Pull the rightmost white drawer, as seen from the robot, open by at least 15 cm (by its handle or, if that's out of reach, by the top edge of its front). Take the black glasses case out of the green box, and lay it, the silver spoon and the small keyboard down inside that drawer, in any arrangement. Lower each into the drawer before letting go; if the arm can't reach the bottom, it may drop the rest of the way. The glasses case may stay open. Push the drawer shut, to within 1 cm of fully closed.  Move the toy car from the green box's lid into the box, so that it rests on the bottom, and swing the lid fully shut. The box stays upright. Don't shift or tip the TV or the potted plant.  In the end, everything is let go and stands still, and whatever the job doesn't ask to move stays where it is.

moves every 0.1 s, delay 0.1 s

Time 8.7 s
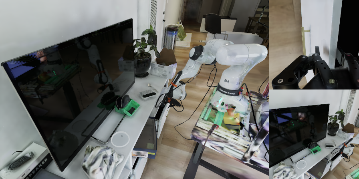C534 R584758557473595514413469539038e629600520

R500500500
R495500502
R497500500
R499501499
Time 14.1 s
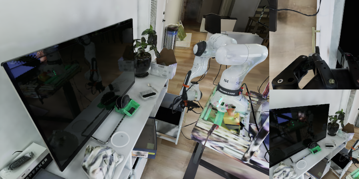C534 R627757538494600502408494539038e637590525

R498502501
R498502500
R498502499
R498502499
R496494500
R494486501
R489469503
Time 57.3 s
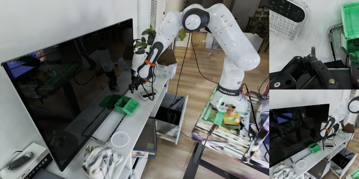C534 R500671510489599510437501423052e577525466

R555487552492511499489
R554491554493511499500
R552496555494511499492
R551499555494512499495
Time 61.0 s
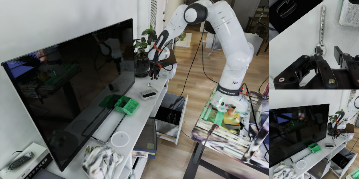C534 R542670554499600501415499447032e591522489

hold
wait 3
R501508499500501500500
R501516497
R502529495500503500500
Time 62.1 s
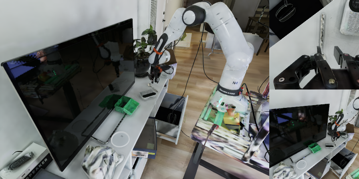C534 R544678550500600499414500448032e589525490

R495532506502503501500
R493528509502503502500
R492526511502503502500
R492526511502503502500
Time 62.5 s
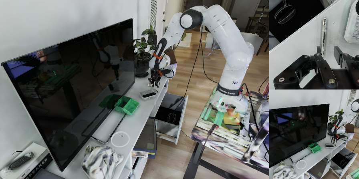C534 R545686548501600499414500449032e587530491

R493528511501502501500
R493527510
R492527510
R492522510502502502500
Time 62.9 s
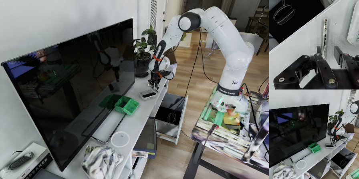C534 R545690548501600499414500449032e586533493

R493517510502502502500
R493514510502502502500
R494511510502502501500
R493510510502502501469
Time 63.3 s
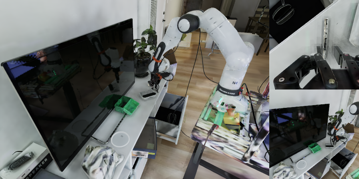C534 R545692548500600499414500450032e585536494

R494510509501502501469
R495510508501502501472
R497508506501502501481
R498505503501501501490
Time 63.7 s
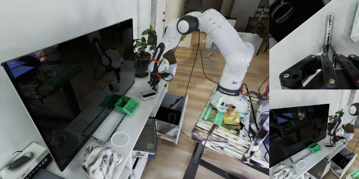C534 R544694550500600500413500451008e585537495

R499504500500500500495
R500503499500500500495
R501503498500500500495
R501503498
R501503498
R501503498
R501503498
R501495498
R501487498
R501475496
R501463493
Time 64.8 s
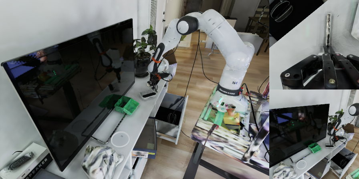C534 R543694551499600501413499451006e585538495

R500460487499505499495
R502462479499510499495
R504469466498519498495
R505476456498525497495
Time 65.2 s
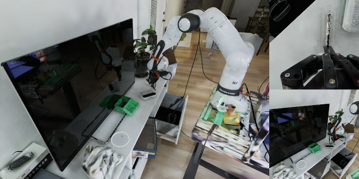C534 R540688551497600502410498458006e585534493

R503481444498533497495
R501483437498539497495
R499484431499544498495
R498483430500547498495
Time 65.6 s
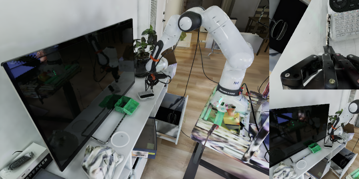C534 R537687538498600500400498491006e581531484

R499483429500549499495
R499483430500550499495
R500483431500551499495
R500483431500551499495
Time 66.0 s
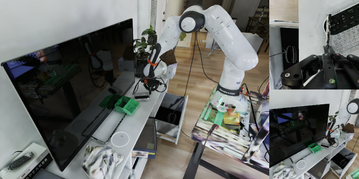C534 R532687518498600500409498541006e576528470

R500483431500550499495
R500483430500550499495
R501483430500550499495
R501483431500550499495
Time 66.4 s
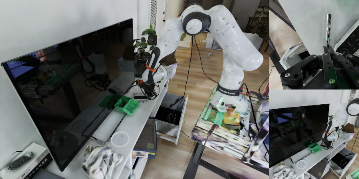C534 R529687497499600500441499581006e573527454

R501483434500547500495
R502483438499545500495
R503483446499540500495
R504484453499536499495
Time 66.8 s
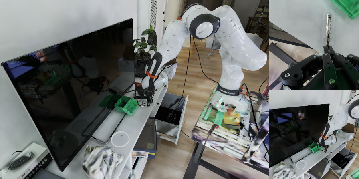C534 R526686477499600502486498599006e573526439

R505485462499530499495
R506486468498525499495
R507489477498519499495
R508491484498515499495
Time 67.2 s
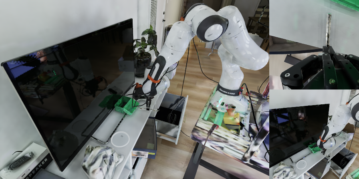C534 R524685466498600503516498599006e575526430

R506499490497512496495
R504506494496511493495
R501510497496509493495
R497512500498507493495
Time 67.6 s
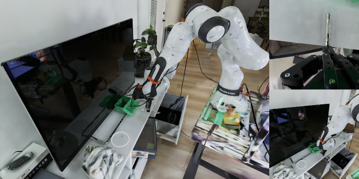C534 R524687463501600500529500596006e575527427

R498507501499503495495e496513487
R500502500499501496495e499507488
R501497499
R501494497
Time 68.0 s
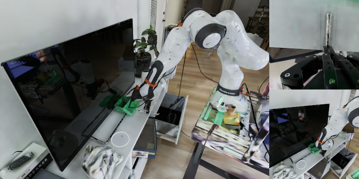C534 R524691464505600499534499594006e572531426

R501492496
R501492496
R501492496
R502494496
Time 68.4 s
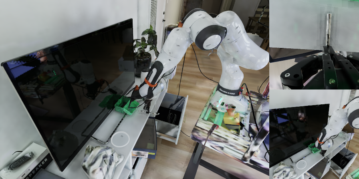C534 R523690464506600499533499594006e573532424

R502495497
R502496498
R502496499
R502497499
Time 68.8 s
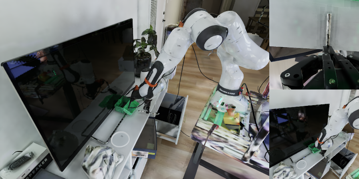C534 R523690463506600499533499594006e573531423

R503497499
R503498499
R503499500
hold
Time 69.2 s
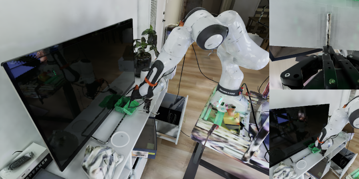C534 R524689463506600498534500594006e573531424

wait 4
R495504503
R490508507
R485512510
R480516512e488523499
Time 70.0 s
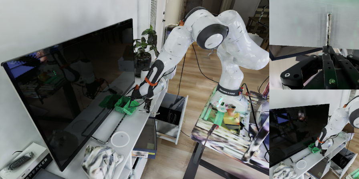C534 R524689463506600498534500594006e573531424

R479518512e487527497
R479520513
R479519513
R479517513502497499495
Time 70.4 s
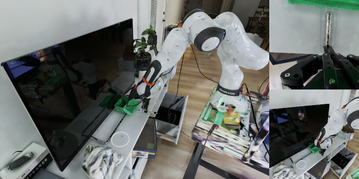C534 R520690465506600497535501594006e572533424

R478515513
R478513513
R479512513
R479511514e491526493
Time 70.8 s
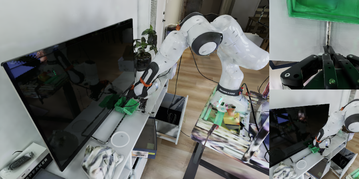C534 R515692467505600497535501594006e570537424

R479510514e492526492
R478509515
R479508512503499501495
R484508508
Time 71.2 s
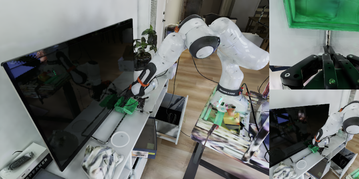C534 R512693469506600496534501594006e569540424

R492505504
R498502501
R502499500
R504495499e505503482
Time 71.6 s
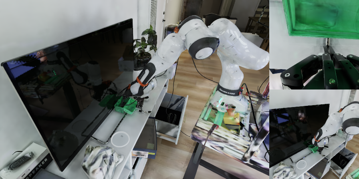C534 R510692470506600496534501594006e569541424

R507492498e507500480
R508489498
R508487498502497499495
R509485497501497499495
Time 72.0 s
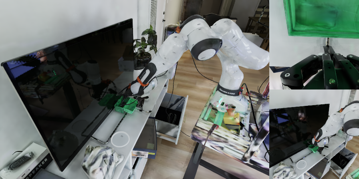C534 R511690469506600497535500594006e570540421

R509481497
R508477497
R507474498
R506472498e514483487
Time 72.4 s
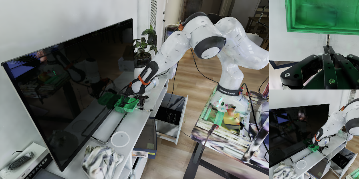C534 R513686468506600498535500594006e572537419

R504472500e514485487
R501472501501497499495
R497474502501497500495
R495475504501497499495
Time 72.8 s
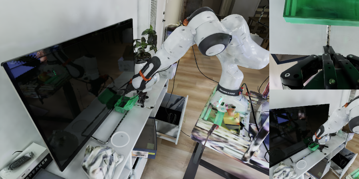C534 R513679468506600497536501593006e575532416

R493476506501497499495
R491477507502497499495e506497492
R487479508502498499495e504501492
R484481508502498499495
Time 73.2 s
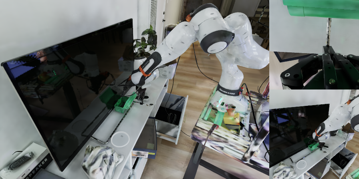C534 R512673469505600496535502594006e577530416

R480485509503498499495
R477488511503498498495
R475491512503498498495
R473495514503498498495e490521496
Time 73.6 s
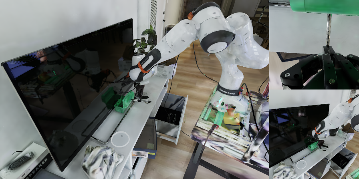C534 R508668471504600495535503594006e577529416

R474499515504498498495e488525495
R476504516504499497495
R481507513504499498495
R486508510504499498495
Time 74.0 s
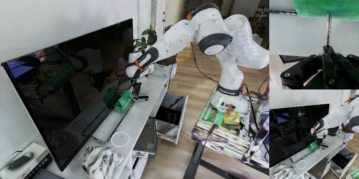C534 R503665473504600495534503594006e576531416

R490507508504499498495
R491506506503499498495
R491505505503499498495
R491504505503499498495
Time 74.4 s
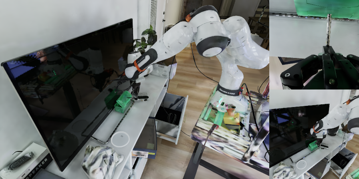C534 R502666474505600496534503594006e575533416

R493504505503500499495
R496504505503500499495
R499502504
R500500502
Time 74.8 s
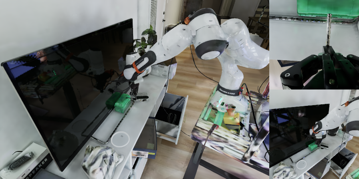C534 R499667475506600498534500594006e574535415

R501498501
R501497499
R502498499
R502498498
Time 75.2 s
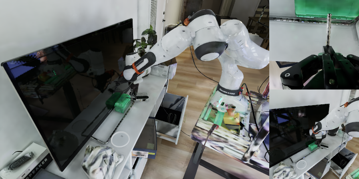C534 R499668476506600499534499594006e574536415

R502498498
R502498498
R502498497
R501498497
R501498497
R501498498
R502499498
R502499498
R502500499
R502500499
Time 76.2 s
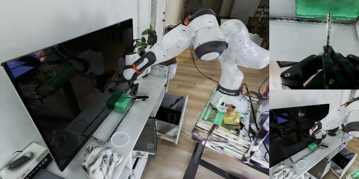C534 R499667475506600499534499594006e574536415

R502500499
hold
hold
hold
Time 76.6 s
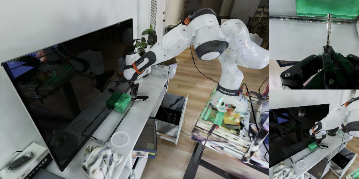C534 R500667475506600498534499594006e574536415

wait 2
R501501503e499500502
R505502507500498499495e498499506
R511504515500496499495e497497511
R518506524499494498495e495494518
R524509533498491498495e494492527
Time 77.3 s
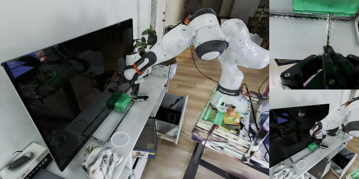C534 R502668477508600499533498595006e574535416

R531511540497488498495e493488535
R537512544495486498495e494485542
R543511545494483498495e496482547
R548510544493480499495e499479551
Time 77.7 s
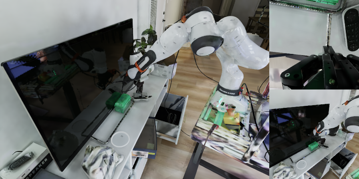C534 R513671488514599499523498597006e572533423

R552509542492478499495e503477554
R556508539491476500495e507475556
R558506536490474501495e511473558
R559504533490472502495e516472559
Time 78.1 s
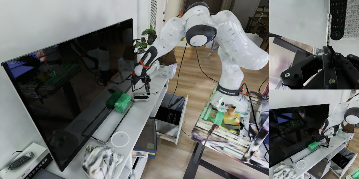C534 R530675502519598496502503600006e572528438

R559502529489470503495e520471559
R558499525489468504495e525471558
R556496521489466506495e530471555
R554494518489464507495e535470552
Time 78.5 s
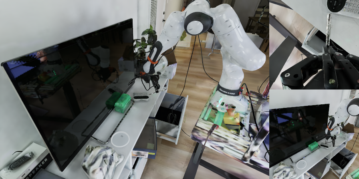C534 R548676511521598493473513595006e576522454

R551492515490463508495e539471549
R548489513491463509495e542471545
R545487512492463510495e545472540
R543485510493462511495e546473534
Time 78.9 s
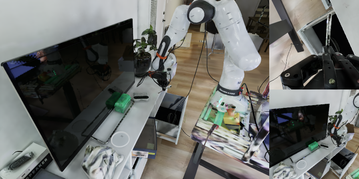C534 R563675516518598490439519577006e586514467

R540484509495462511495e547475528
R538484508496463511495e547476523
R535483507498463510495e545478518
R532483507499465510495e544480513
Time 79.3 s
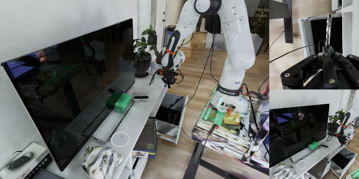C534 R574670519512599491413515547006e598507475

R530483507500466509495e541481509
R528484506501468508495e538483505
R526485506502470507495e535485502
R524486505502473506495e531487500
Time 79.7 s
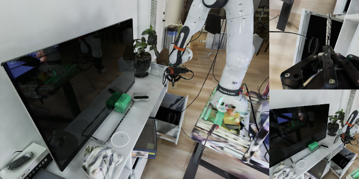C534 R581665521506600495401507514006e609502478

R521488504503476505495e527489499
R519489504503479504495e523491498
R517492503502483503495e518493498
R514494503502487503495e514495499
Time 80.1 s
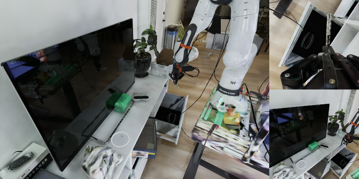C534 R586661522502600499401502490006e617498477

R511497504501491502495e510497500
R509499504501495501495e506499502
R507501504
R506502504
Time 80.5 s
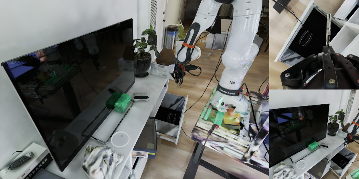C534 R587659522500600500402500481006e620497476

R506503504
R506503505
R505503504
R504503503
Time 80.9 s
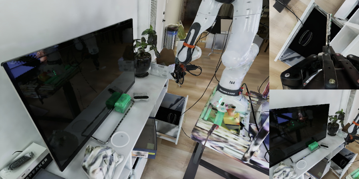C534 R588659522500600500402500480006e620497476

R501503502
R500503500
R499503500
R499503500
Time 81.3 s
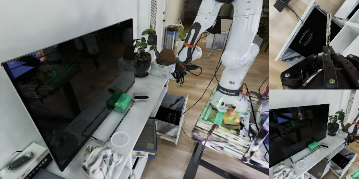C534 R589659523500600501402500480006e621497476

R499503500
R499502501
hold
R499500502
